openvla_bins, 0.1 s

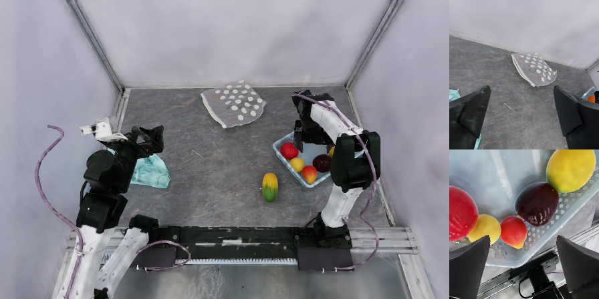R 348 -5 951, 41 41 81, 88 3 -46, 88. L -227 -53 707, 10 -85 51, 91 -13 -40, 89. Camera 950, -3 -50 -87

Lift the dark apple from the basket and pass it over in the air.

130 127 129 127 129 128 254 128 128 128 128 128 128 255
